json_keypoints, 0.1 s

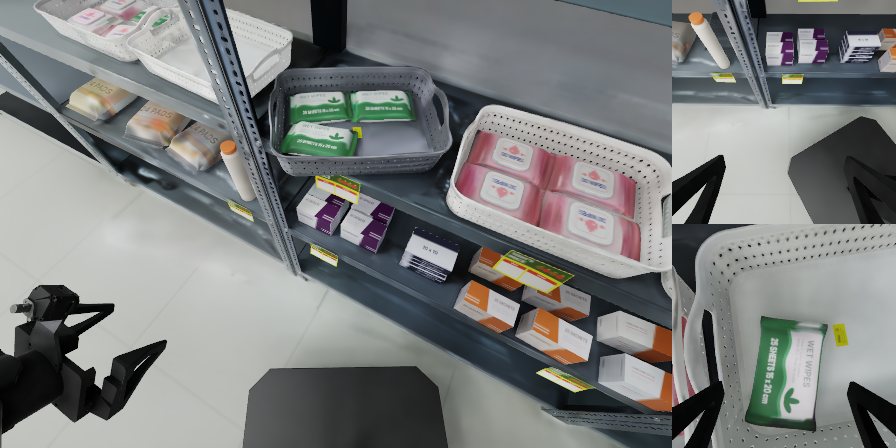R 376 -574 105, 40 -34 -85, -65 -76 0, 96. L 299 292 61, 62 -34 -71, -50 -87 -1, 93. Base. Camera 219 25 466, 50 -1 -87, -1 -100 0
{"right": {"points": [327.7, -532.2, 206.8, 413.5, -529.4, 104.8, 338.0, -617.9, 105.1]}, "left": {"points": [224.8, 333.1, 145.8, 270.5, 242.6, 60.2, 326.8, 341.0, 61.2]}, "base": [0.0, 0.0, 0.000]}

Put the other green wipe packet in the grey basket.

{"right": {"points": [326.9, -535.9, 206.6, 413.4, -533.6, 104.7, 335.7, -622.3, 104.9]}, "left": {"points": [225.0, 333.2, 146.0, 270.5, 242.1, 60.4, 327.3, 341.7, 61.4]}}
